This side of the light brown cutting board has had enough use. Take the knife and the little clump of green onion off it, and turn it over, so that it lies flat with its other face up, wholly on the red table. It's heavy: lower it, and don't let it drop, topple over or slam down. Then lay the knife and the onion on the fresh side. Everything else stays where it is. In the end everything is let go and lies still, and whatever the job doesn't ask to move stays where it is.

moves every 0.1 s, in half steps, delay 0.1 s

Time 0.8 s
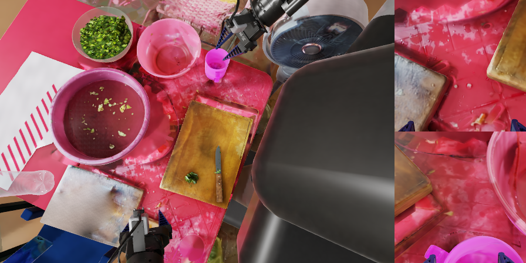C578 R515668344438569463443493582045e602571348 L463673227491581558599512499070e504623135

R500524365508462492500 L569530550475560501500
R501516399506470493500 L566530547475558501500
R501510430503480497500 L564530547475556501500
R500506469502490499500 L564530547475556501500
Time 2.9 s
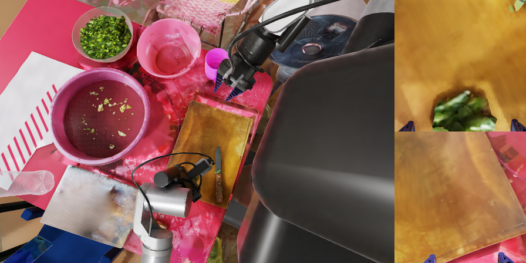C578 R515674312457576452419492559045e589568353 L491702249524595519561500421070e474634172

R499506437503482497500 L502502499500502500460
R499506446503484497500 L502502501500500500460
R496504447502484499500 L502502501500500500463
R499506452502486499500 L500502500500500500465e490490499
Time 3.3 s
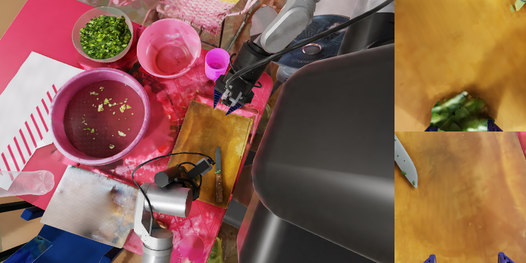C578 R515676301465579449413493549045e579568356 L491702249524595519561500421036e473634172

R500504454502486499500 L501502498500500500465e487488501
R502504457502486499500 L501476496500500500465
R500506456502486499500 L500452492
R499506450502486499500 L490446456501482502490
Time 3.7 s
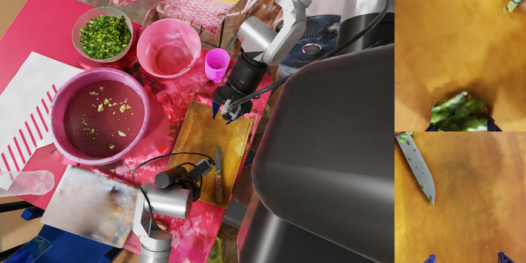C578 R515677293471581448409493540045e567570357 L492698248525595518561499421035e473630168

R502506447503484497500 L484454415501460502490
R503510428504478495500 L488476387500452500490
R501514413504474495500 L487490382502452499490
R501514399504470495500 L489498385501454498490
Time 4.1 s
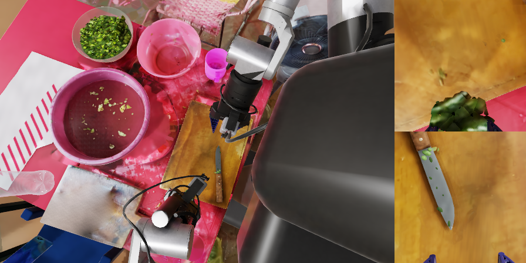C578 R515680279482583448404496527045e551575356 L488693227517595526583500444035e479619148

R502516397505468495500 L490498395498456499490e568410398
R500514404505470495500 L492498409500460500490e559408423
R497512414505474495500 L493500415500464500490
R496510439505482497500 L492518425500470500490
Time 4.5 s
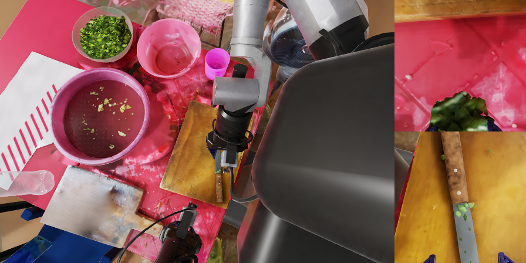C578 R516683259497586449400500506045e530583348 L485693207509595530596500472035e490603130

R497506458502488499500 L494534434500474500490
R499504483502494499500 L497544458498484499490
R497500495 L501548482
Re507510506 L502528499
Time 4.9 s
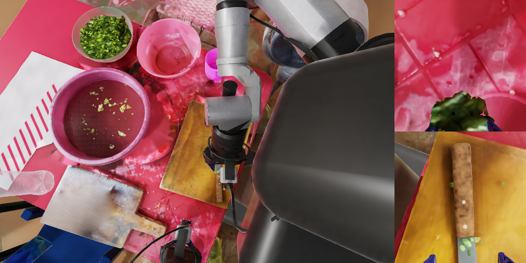C578 R516684254500587450400500501045e521586342 L485701199505595530598501482035e495595126

Re509510507 L500508500
hold
hold
hold
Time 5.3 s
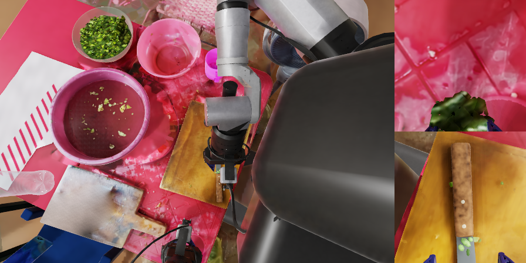C578 R516684254500587450400500500045e521587343 L485702199505595530599500483035e496598126

hold
hold
hold
R501524488 L500514500
R501546475 L500528500
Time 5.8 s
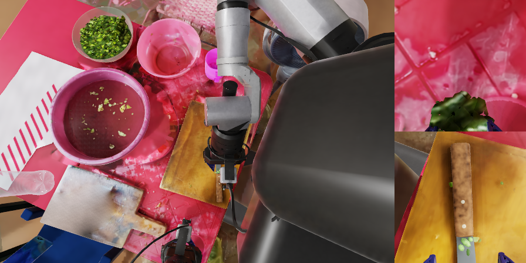C578 R515686253499587450400500501045e520590341 L485703199505595530598500483035e496600127

R501562465 L500534500
R500566463 L498530499
R502552469e503574480 L499518498500500500535
R504536478e517566492 L499506498500500500535
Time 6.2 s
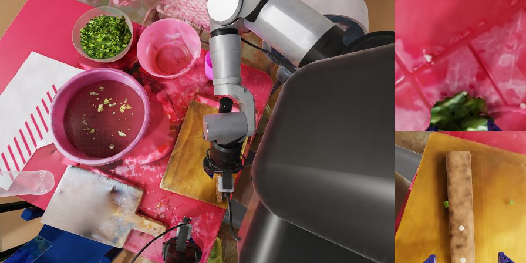C578 R516698247500587450400500500045e519602337 L485708199505595530598500483040e498604127

R500520484 L500500500500500500530
R499514487 L500500500500500500510
R500510494 L500478500
R502506494 L500456500
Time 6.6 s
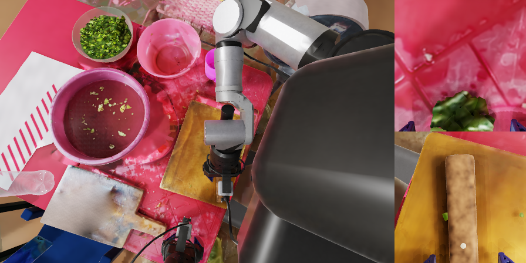C578 R516701245500587450400500501045e523612337 L485707199505595530599500483069e497603127

R499502498500498500460 L494438521502490492525
R501500498500498500460 L493432540504478487525
R501500498500500500469 L481448561508458479514
R501500498500500500482 L480466571511442470500
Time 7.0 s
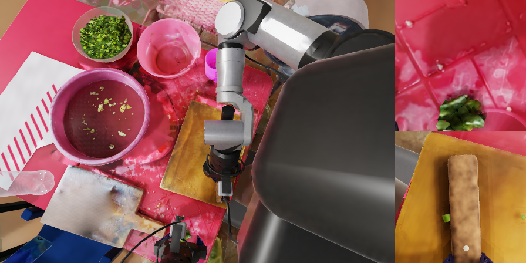C578 R515701245500587450400500500019e524614337 L484695206510593534599489501094e493600128

R501500498500500500482 L474478580512436466500
R501500498500500500482e512512503 L473480584512438466500
R501476502e509498511 L473482582511440468500
R504450507 L474482578509440469500e502568530
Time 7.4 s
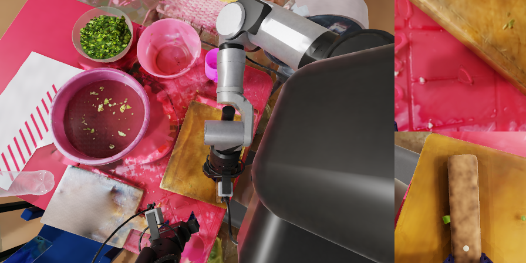C578 R516700245501587451400501500019e526612340 L480691222515587547583463543094e492611133

R517448550499494502490 L477484575509444469500e506564531
R535460591499488502490 L480482573511446470500
R544482610500488500490 L480484563509452474500
R544494604498488499490 L484486556508458477500
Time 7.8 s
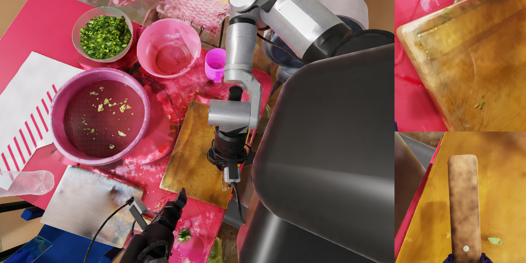C578 R522692260503587450400500493019e534601349 L477688237513581558550444567094e492622138

R540500596501490498490 L487490540504470485500
R534500586502492501490 L491494526503480490500
R530498577500494500490 L494498513501490496500
R530500573501494498490 L497498503
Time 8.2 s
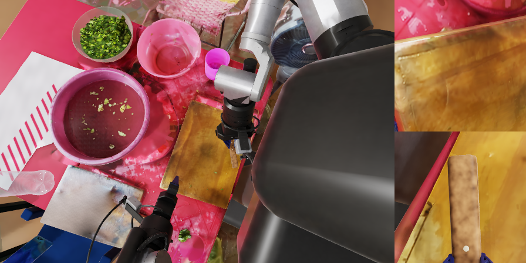C578 R530692278507586450401500486019e549589357 L475687243509578561534439572094e493627141

R524502571502494501490
R522502569502494501490
R525500567500494500490
R523500567500494500490
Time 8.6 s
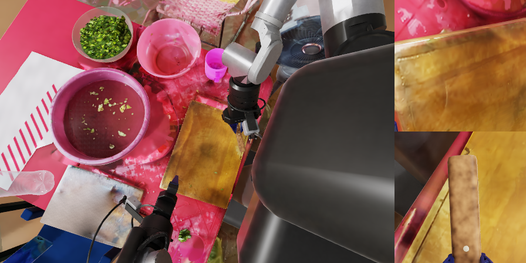C578 R535692291510586450402500480019e560582359 L475687243509578561534439572094e493627141

R526502572502496499490
R530502573502494499490
R531502575501494498490
R532502579500494500490
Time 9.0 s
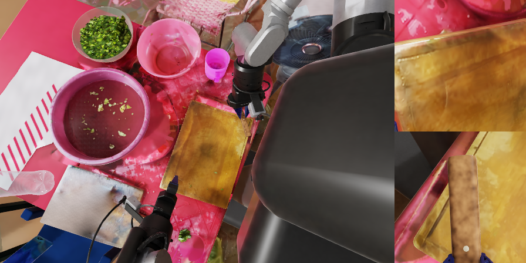C578 R540692305513586451403500475019e569577359 L475687243509578561534439572094e493627141

R532502586502492501490
R535500589502492499490
R532516586501492498490
R531530583501492498490
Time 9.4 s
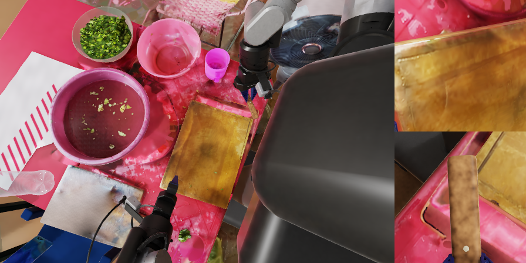C578 R547693323515587452405500468020e574576358 L475687243509578562534439572094e493627141

R521542550
R511548520
R504530501
R504510501
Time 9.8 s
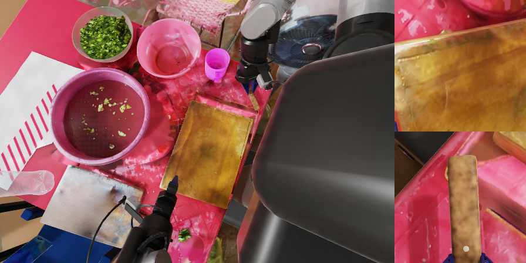C578 R549701329517587453406501467020e573579359 L475687243509578562534439572094e493627141

hold
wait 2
R501514498
R500528500
R500532500
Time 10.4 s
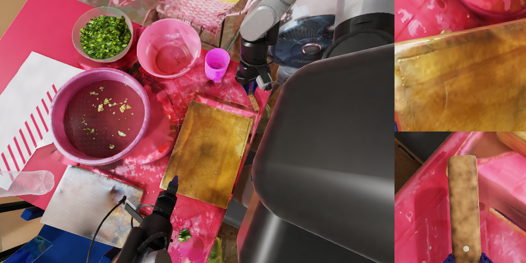C578 R549704329517587453406500466020e571581359 L475687243509578562534439572094e493627141

R502530501
R502516501500500500526
R501506502500500500526
R499500502500500500521
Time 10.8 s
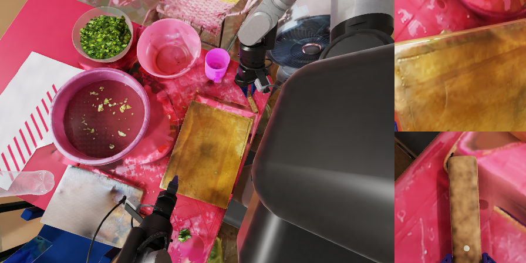C578 R550708329517587453406501466041e569584360 L475687243509578562534439572094e493627141

hold
hold
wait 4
R498474499
R499446498
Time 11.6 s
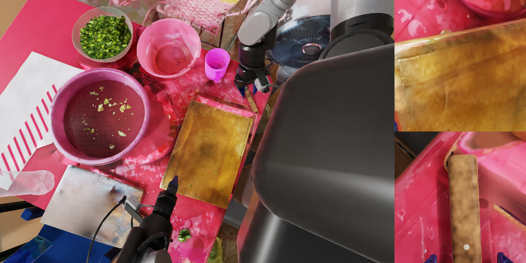C578 R550706329518586453406501467044e570582359 L475687243509578562534439572094e493627141

R482432491499516496540
R467428483499530489540
R456442479500542484537
R453458476502550480518
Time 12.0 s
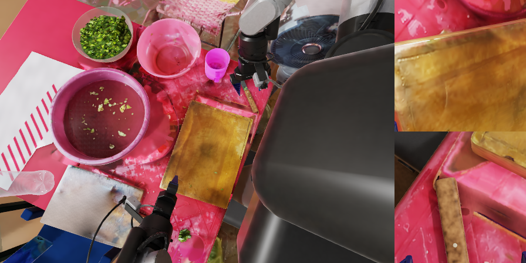C578 R545693327515585450401509487088e574576359 L475687243509578562534439572094e493627141

R453466474500552479507
R451468474499552481500
R451472474499550481500
R451474474500550479500e479488500
